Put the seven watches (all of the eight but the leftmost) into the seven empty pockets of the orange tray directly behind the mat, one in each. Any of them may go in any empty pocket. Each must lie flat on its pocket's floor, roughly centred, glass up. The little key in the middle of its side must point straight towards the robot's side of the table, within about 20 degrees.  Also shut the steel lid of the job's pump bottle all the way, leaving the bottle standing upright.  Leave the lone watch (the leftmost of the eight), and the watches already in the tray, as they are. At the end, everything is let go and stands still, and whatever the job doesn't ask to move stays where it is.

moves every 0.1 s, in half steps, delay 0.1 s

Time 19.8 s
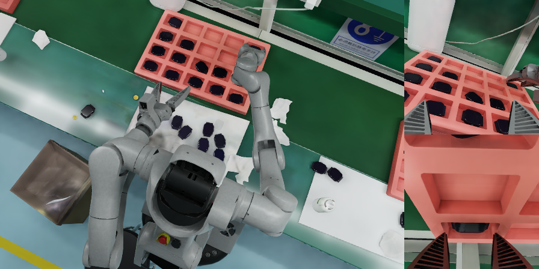C576 R557842431528569567407501538061e544791298 L471813380542539582590469469119e415759228

R498502499
hold
hold
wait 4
R500484500 L511502496498508496460
R500468500 L522504492498516493460
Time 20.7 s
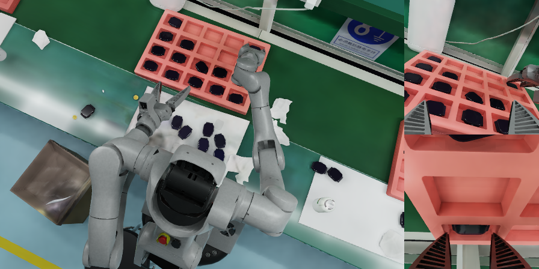C576 R557842431528569566407501538061e546792296 L471813380543539581589468468099e412761230

R514448493512496502500 L548510483495532488460e426524546
R526436488526492503500 L566514477493546484484e406538570
R550442461536488504500 L585516463493562486493
R568444442543484504500 L589516454493572489500
R582454422541484500500 L582514448497576495500
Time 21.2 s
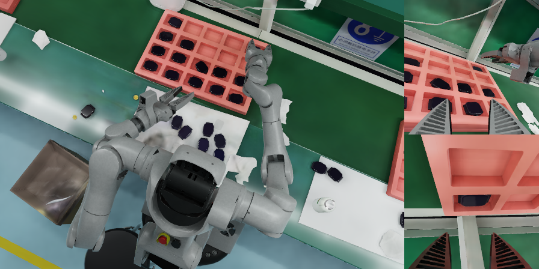C576 R564825427517551584404488527061e557798280 L488817372578536552563455437058e395767248

R582464410537484499500 L571514445498576499500
R580476400527486499500 L557518443502574507500
R578484393518488497500 L544520446505574512500
R573492392508492496500 L531524450511574522500
R571500392 L519524458515572526500
